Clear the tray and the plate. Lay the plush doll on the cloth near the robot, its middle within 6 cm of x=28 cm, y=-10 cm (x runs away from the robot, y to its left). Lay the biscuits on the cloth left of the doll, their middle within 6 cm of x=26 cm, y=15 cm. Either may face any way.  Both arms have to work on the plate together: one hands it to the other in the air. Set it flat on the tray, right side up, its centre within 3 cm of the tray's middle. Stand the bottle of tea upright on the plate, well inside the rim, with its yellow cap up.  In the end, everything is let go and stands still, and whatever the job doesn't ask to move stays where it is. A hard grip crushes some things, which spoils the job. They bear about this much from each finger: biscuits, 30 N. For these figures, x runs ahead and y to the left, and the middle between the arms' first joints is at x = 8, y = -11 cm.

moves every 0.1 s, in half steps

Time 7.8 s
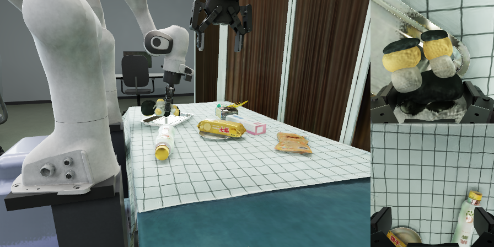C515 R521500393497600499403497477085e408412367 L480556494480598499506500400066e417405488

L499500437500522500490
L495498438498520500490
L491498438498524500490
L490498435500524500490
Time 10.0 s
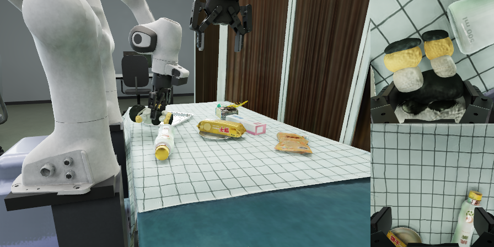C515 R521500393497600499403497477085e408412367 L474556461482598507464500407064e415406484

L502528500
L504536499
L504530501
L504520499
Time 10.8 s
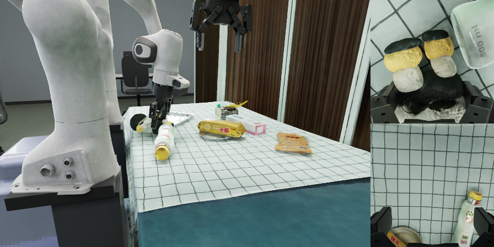C515 R521500393497600499403497477085e408412367 L474565461481598507464500407064e430407487

L502514500
L502512500
L502506500
hold
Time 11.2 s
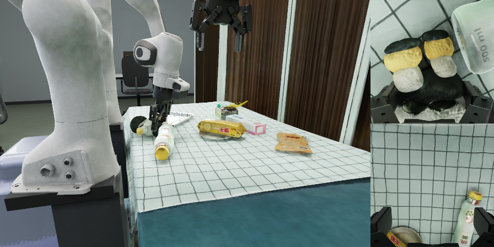C515 R521500393497600499403497477085e408412367 L474567461481598507464500407064e434408488

hold
hold
L502498500500502498521
L502498502500502498521
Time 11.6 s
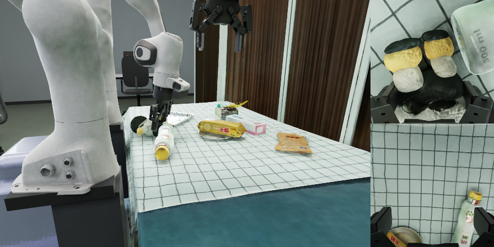C515 R521500393497600499403497477085e408412367 L475567461482598507463500407067e432408488

L504480499500500500521
L505462497500500500514
L511428494500500500505
L512412491
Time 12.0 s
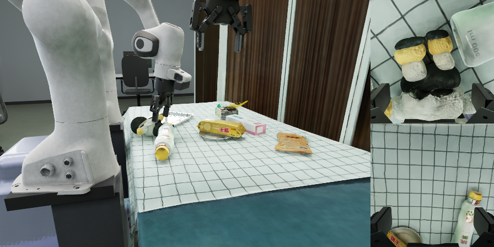C515 R521500393497600499403497477085e408412367 L476560461482598507464501407085e422406485

L536414486501502506500
L558428486502502510500
L575462486503502514500
L574484491503502514500
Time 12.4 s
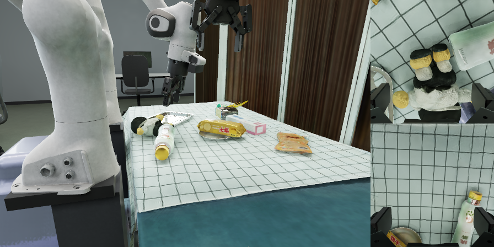C515 R521500393497600499403497477085e408412367 L488544459477597509463500407085e417406484

L567496486504502511500
L545494491504500507500
L547490490506500507500
L553492489506502509500
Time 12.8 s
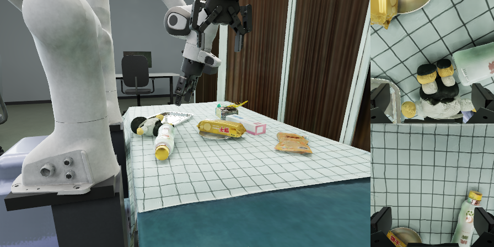C515 R521500393497600499403497477085e408412367 L499543456471595512462501407085e433408489

L574492484504502511500
L552496493502500510500
L545494493504500507500
L553490489506502509500
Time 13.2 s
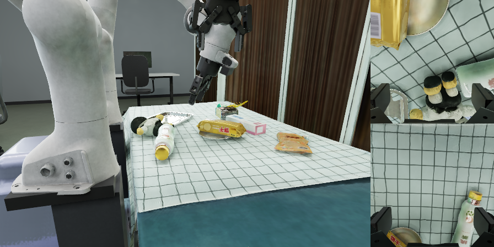C515 R521500393497600499403497477085e408412367 L510542455465593515462500408085e448413494

L574490484504502511500
L554498493502502510500
L545496493504502507500
L552488487506502509500
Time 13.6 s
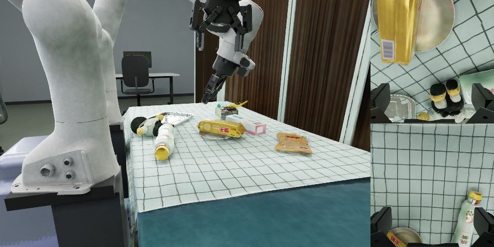C515 R521500393497600499403497477085e408412367 L522540453460590517461500408085e460420496

L574488484506502511500
L554498493504500509500
L547494492504500507500
L549488488504502507500
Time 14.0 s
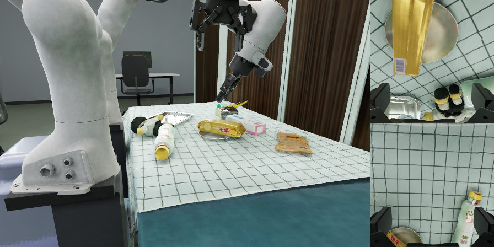C515 R521500393497600499403497477085e408412367 L533539451454587520461500408085e471429494

L559490488504502509500
L547500492504502509500
L530498496
L523492495501502504500
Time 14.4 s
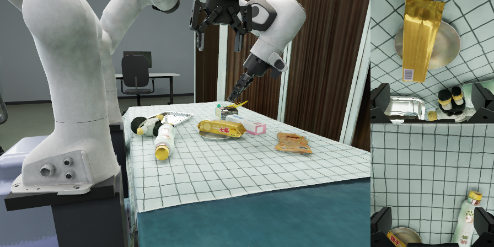C515 R521500393497600499403497477085e408412367 L542538449451584522460500408085e478439491

L520494496
L522500495501502504500
L518500496
L515498495503502504500
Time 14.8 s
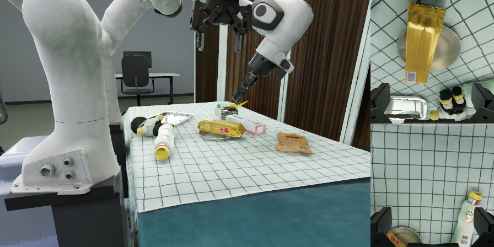C515 R521500393497600499403497477085e408412367 L545538449449583522459500409085e481442489

L516496497
L516500497
L514500497500500502500
L508498498
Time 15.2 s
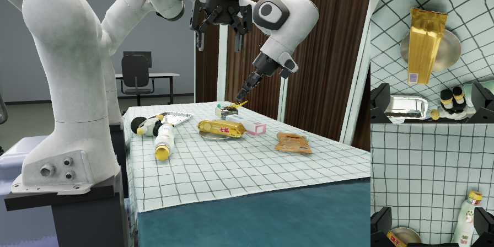C515 R521500393497600499403497477085e408412367 L548537448448582523460500408085e483446487

L504500499
hold
hold
hold
L491522508501508504500
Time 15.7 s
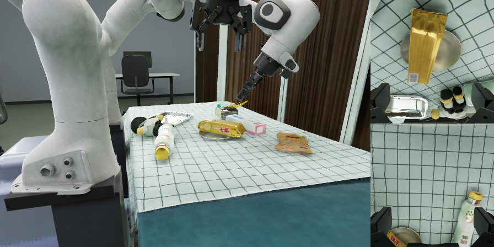C515 R521500393497600499403497477085e408412367 L548537449448582524459500409085e483447487

L481544516503516505500
L476564521503518505500
L478566521503518504500
L479556525502516502500
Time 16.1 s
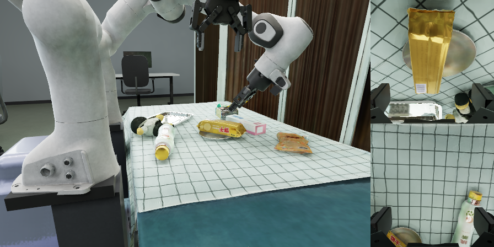C515 R521500393497600499403497477085e408412367 L543549453448579532447500415085e484448487

L474556524500512502500
L472552520500508502500
L481536516
L486526513
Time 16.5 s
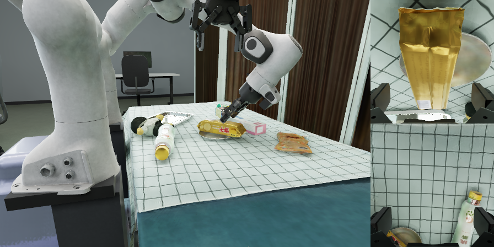C515 R521500393497600499403497477085e408412367 L539559457448578535443500418085e484448488

L486522511
L480526512
L486524509
L493512506
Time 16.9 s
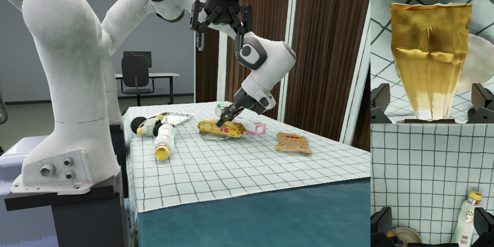C515 R521500393497600499403497477085e408412367 L536563459448578535443500418085e484447489

L495508505
L493508504
L491512504
L493512506
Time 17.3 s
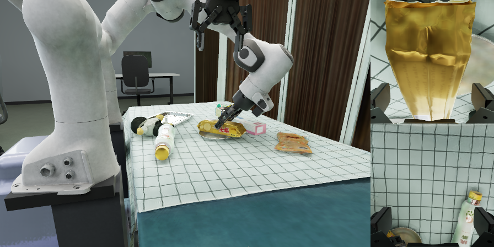C515 R521500393497600499403497477085e408412367 L534566460449578535443500418085e484447490

L493512506
L495508505
L496504501
hold
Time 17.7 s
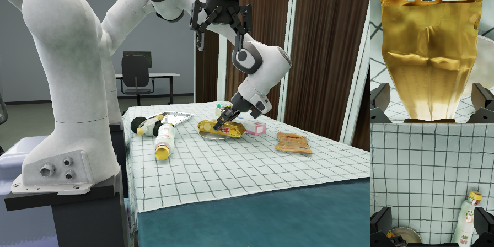C515 R521500393497600499403497477085e408412367 L533567461449578535443500418085e484447490

hold
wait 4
R500500500500500500460 L500500500500500500464
R500500500500500500460 L500500500500500500464
R500500500500500500460 L500500500500500500467
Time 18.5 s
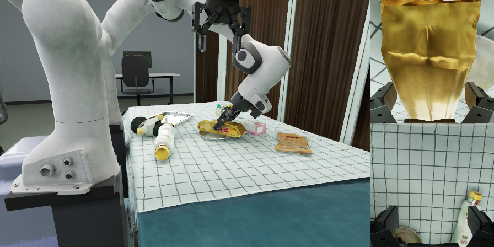C515 R521500393497600499403497477068e408412367 L533567461449578535443500418067e484447490

R500500500500500500460 L500500500500500500477
R500500500500500500462 L500500500500500500487
R500500500500500500472
R500500500500500500482
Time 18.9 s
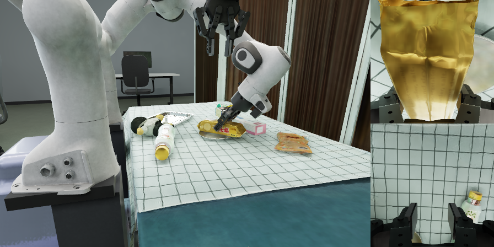C515 R521500393497600499403497477029e408412367 L533567461449578535443500418049e484447490

R500500500500500500492
hold
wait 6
R504512511501506506500 L500480500
R508524521502510510500 L500460502
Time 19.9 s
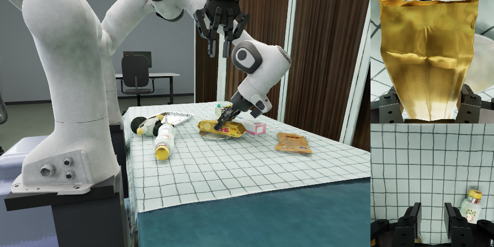C515 R521501394495600499402495480025e410412368 L533565461449578535443500418049e483445491

R517536533503514514500 L485440515498492500500
R522536536505516515500 L469436527498482500500
R516526529505514513500 L466454532498482500500
R516528529504514511500 L464474534496480499500
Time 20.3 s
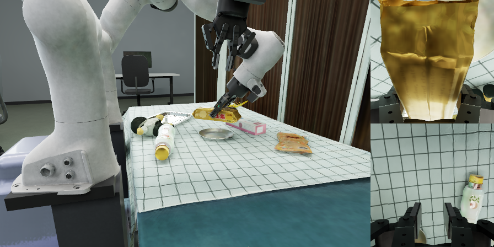C515 R524508399486599503402486489025e422407371 L529555466446579530451500413049e477437494

R515532534505516513500 L456482534496474499500
R512530530505512513500 L458486535496476499500
R518530529503512514500 L462484541498476498500
R517530533505516513500 L456484536498474498500
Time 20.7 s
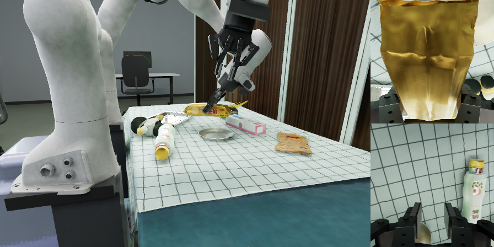C515 R526515406476597508403476500025e435405374 L520552474441579517470498405049e470428500

R512528530504512511500 L459486531498478498500
R516532529502514512500 L461486537495476497500
R517530533503518514500 L456486536496472499500
R515528532505512513500 L460488535496478499500
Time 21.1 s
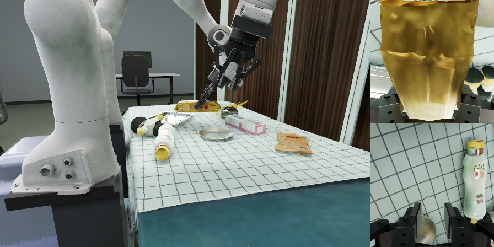C515 R529522412468594513406467510025e446405377 L511550482440580504489496401049e461421504

R517532531505512513500 L459488537498478498500
R517530531505516513500 L455490530498472498500
R514528528504512511500 L459492529496476499500
R516532529503512514500 L460494535495478497500
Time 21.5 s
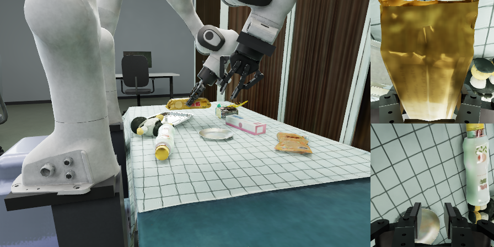C515 R531528417462590518411459517025e457406380 L503549489441580493505495400049e454416505

R516532536505516515500 L455494530498474498500
R514528530505514513500 L459496527498478498500
R518532527502514512500 L456496532495476497500
R517530531503516514500 L457496527495472497500
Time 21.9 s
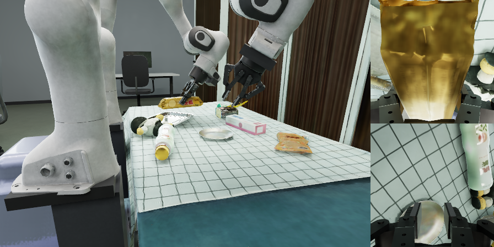C515 R534534423455585526418449526025e469410383 L494549496444580480525493403049e445412506

R514526530504512511500 L457498527498476498500
R516532529505512513500 L457500529498478498500
R517530533505516513500 L456502526496474499500
R514528530505514513500 L458502525495478497500
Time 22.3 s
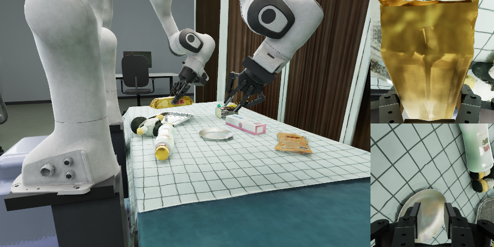C515 R537540429450580533426441532025e477413386 L485549501448580470540492409049e439409505

R516534529505514513500 L453502528497478496500
R517530533505516515500 L454502524498472498500
R516526527504512511500 L458504523497476496500
R516532527502512512500 L455506530497478496500
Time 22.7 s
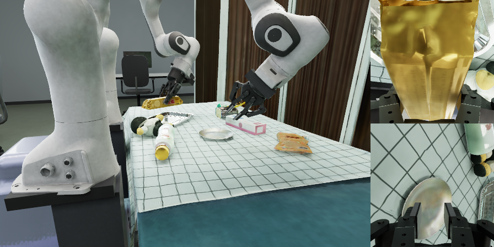C515 R540548435446574540436433538025e488420388 L474551508456580459557490419049e432407505

R515532534503516514500 L456506524498474498500
R516530529505514513500 L455506522497476496500
R516542527505512513500 L454508526497476495500
R516546529505516513500 L454506524498474498500
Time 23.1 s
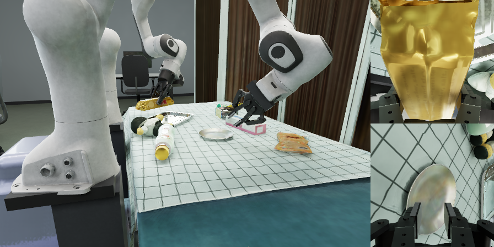C515 R542555441444568548447426542025e495427390 L464553513465579450572488431049e427406505

R514542530504512511500 L458508523498478498500
R510538516503506505500 L460508525497480496500
R508524507 L467506519498482498500
R505520503 L465504518498482498500
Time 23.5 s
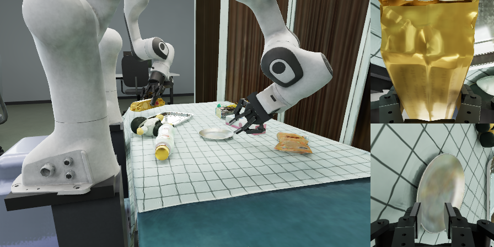C515 R543562444443565551452424543025e501432391 L455555518473578443581487443049e424406507

R503522504500502502500 L473504516499486496500
R505516503 L486502509500492498500
R504506501 L489500508500494498500
R504498501 L489502508500494498500
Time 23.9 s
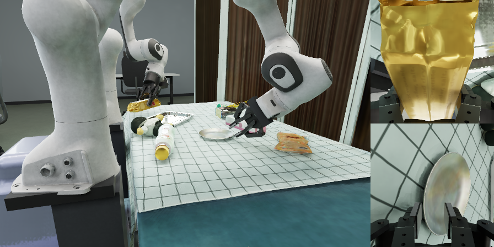C515 R544565444443564552453423544025e503434391 L451556520478578441585486449049e422406507

L486502511500492498500
L488502509500494498500
L491500508500496498500
L491500508500494498500
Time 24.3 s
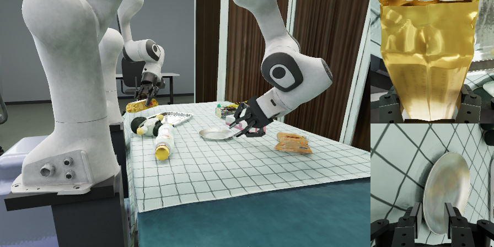C515 R544565444443564552453423544025e503434391 L449556521481578440587486453049e421406508

L489500508
L495500505
hold
hold
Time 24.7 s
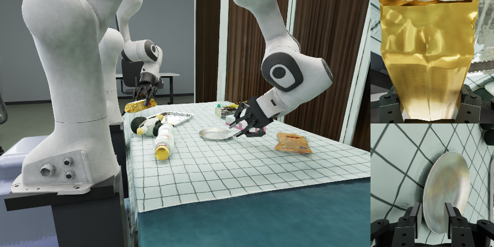C515 R544564444443564552453423544025e503434391 L447557522482578440588485454049e421406508

hold
hold
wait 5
R496506503 L500506500
R495512505 L500516500
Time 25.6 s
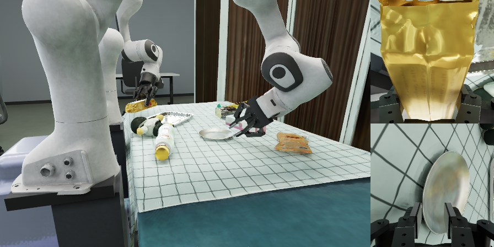C515 R544565444443564552453423543025e503434391 L448557522482578440588485454049e422406509

R491522508 L500526500
R491528508 L500532500
R488522511 L502530502
R490512510 L502526502
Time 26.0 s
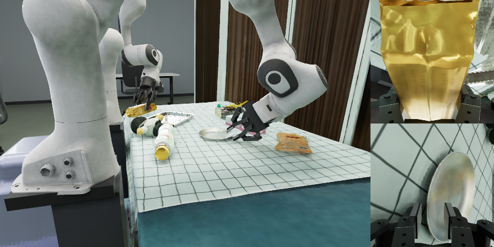C515 R542569446443564552453423543025e504436392 L447562522482578440588485454049e426407514

R493506508 L500518502
R495504505 L500514502
R493504504 L502514502
R489504506 L502518502
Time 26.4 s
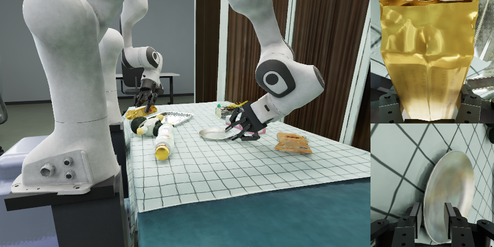C515 R541569447443564552454423543025e504436393 L447564522482578440588485455049e428408517

R491504506 L500514500
R493504506 L500512500
R493506506 L500512500
R495506503 L500512500
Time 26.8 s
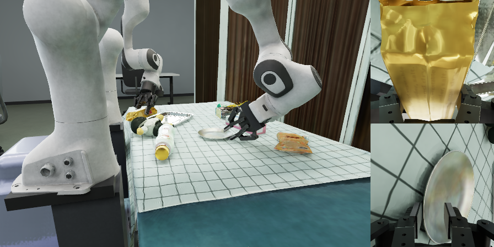C515 R540569448443564552453423543025e503436393 L447567522482578440588485455049e430410519

R494506501 L502506500
R496506501
R496504501
R496504501
R496504501
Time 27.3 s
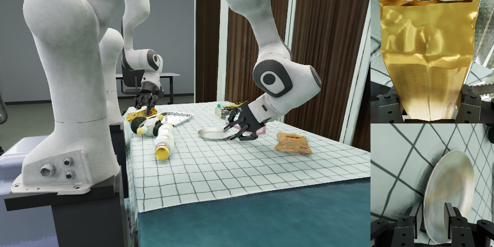C515 R540569449443564552453423543025e503436393 L448567522482578440588485454049e431410519

R496504501
R498504500
hold
hold
hold
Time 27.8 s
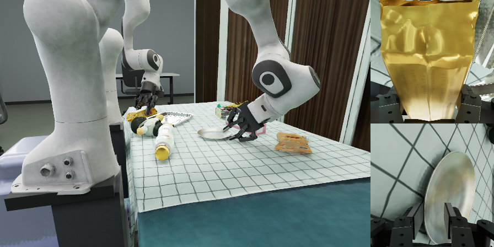C515 R539569449443564552453423543025e503436393 L448567522482578440588485454049e431410519

R500502500500500500475 L500500500500498500536
R500502500500500500475 L500500500500498500536
R500500500500500500478 L498500500500500500533
R502496500500500500487 L500500502500502500524
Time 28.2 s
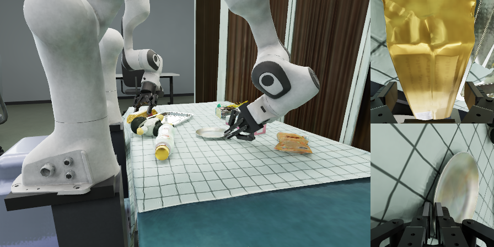C515 R539570449443564552453423544005e503436394 L448567522483578440588485455070e431410519

R502496500 L498500502500500500515
L500500502500500500505
hold
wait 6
R500488500
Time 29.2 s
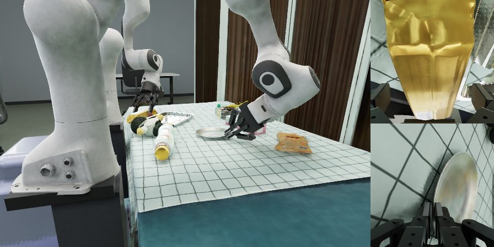C515 R539569449443564552453423544005e503435393 L448567522482578440588485455085e431410519

R500478500
R496460503 L503484514
R491454506 L508466527
R481458514503500504496 L514444536498502498500
